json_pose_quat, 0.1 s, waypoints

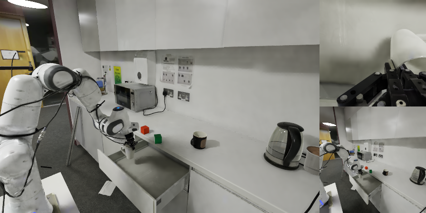R 580 68 -43, 30 5 -95, -16 99 1, 7. Camera 48 -762 578, 66 69 -30, 73 -69 1
{"arm": {"position": [0.580, 0.068, -0.043], "rotation": [0.151, -0.079, 0.985, 0.016], "gripper": 0.007}}

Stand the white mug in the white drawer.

{"arm": {"position": [0.593, 0.069, -0.057], "rotation": [0.170, -0.110, 0.979, 0.019], "gripper": 0.000}}
